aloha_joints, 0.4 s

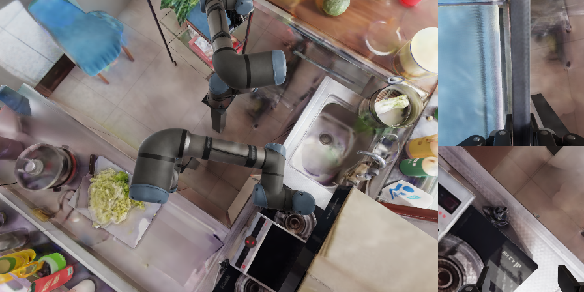R joints -65 -98 -93 -79 90 160, 551 -113 912, 0 0 -100, -70 71 0, 72. L joints 43 -69 -123 -77 90 54, -127 556 877, 0 0 -100, 98 -20 0, 19. Camera 281 -199 1888, -9 13 -99, 83 56 0
[0.744, -1.213, -2.152, -1.349, 1.574, 0.940, 0.22, -1.132, -1.711, -1.620, -1.376, 1.568, 2.791, 0.82]

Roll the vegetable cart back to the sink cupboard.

[0.708, -1.197, -2.162, -1.354, 1.574, 0.900, 0.22, -1.132, -1.711, -1.620, -1.376, 1.568, 2.791, 0.83]
